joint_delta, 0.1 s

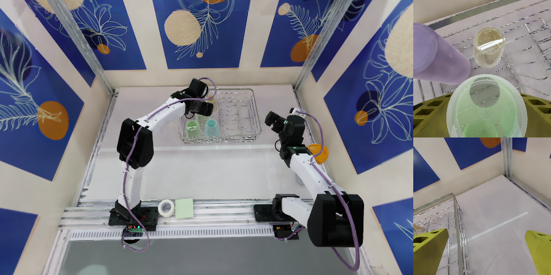R joints -2 64 32 10 10 23, 365 -349 188, 90 -21 -38, -33 -90 -29, 93. L joints -33 124 108 -36 -4 -8, 483 10 138, 55 -25 -80, -39 -92 3, 68. Camera -118 -7 854, 51 0 -86, -2 -100 -1

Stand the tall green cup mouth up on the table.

R520473515453479539500 L496475535454492502458
